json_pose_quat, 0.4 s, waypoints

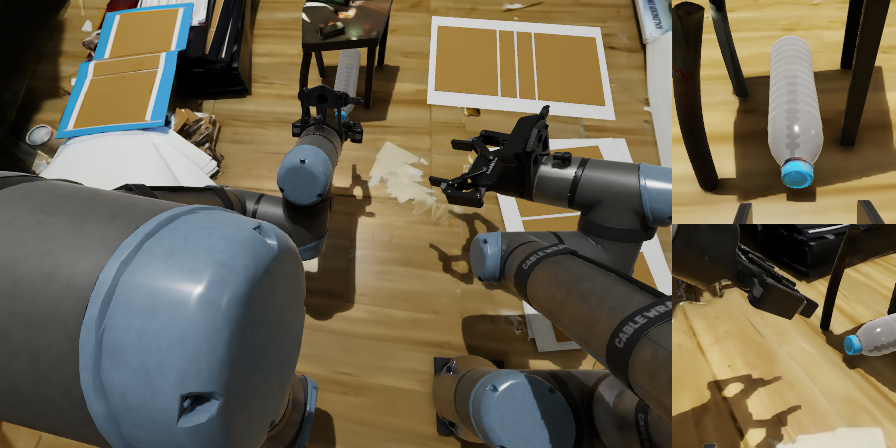R 411 -163 201, 43 75 -50, 87 -50 0, 87. L 538 47 145, 78 -7 -62, -9 -100 0, 55. Camera 80 -5 757, 34 5 -94, 5 -100 -3
{"right": {"position": [0.411, -0.163, 0.201], "rotation": [0.250, -0.749, -0.434, -0.433], "gripper": 0.087}, "left": {"position": [0.538, 0.047, 0.145], "rotation": [0.018, 0.899, -0.040, 0.436], "gripper": 0.055}}

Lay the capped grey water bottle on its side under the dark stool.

{"right": {"gripper": 0.088}, "left": {"position": [0.531, 0.047, 0.154], "rotation": [0.019, 0.898, -0.039, 0.437]}}
